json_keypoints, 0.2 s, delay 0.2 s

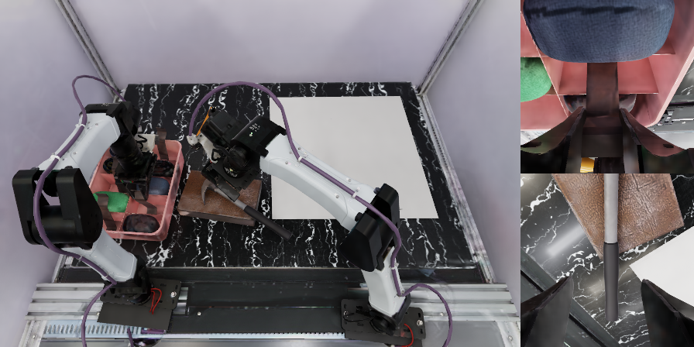R 242 74 183, 19 33 -92, 87 -50 0, 59. L 230 343 117, -10 -1 -100, 2 -100 1, 30. Camera -107 -28 852, 50 7 -86, 11 -99 -1
{"right": {"points": [218.9, 34.1, 293.4, 207.9, 93.6, 182.5, 276.4, 54.4, 182.8]}, "left": {"points": [241.3, 344.1, 236.9, 230.2, 317.7, 117.7, 229.2, 367.3, 117.2]}}

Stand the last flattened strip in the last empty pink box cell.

{"right": {"points": [222.9, 37.6, 273.0, 208.3, 92.5, 160.1, 277.7, 53.5, 160.2]}, "left": {"points": [243.6, 342.3, 235.8, 231.3, 331.2, 116.5, 230.8, 351.2, 116.4]}}
